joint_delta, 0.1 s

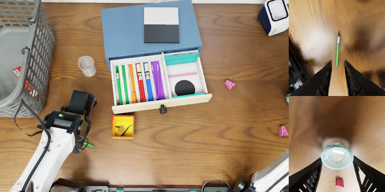R joints -38 129 97 -59 0 -7, 333 -506 26, -1 0 -100, -50 -87 0, 67. L joints -11 70 39 -58 -14 -82, 184 258 81, 8 24 -97, 95 -32 0, 29. Camera 33 39 898, 33 0 -94, 0 -100 0

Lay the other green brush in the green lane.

R504487517473497499492 L504509474535501513501
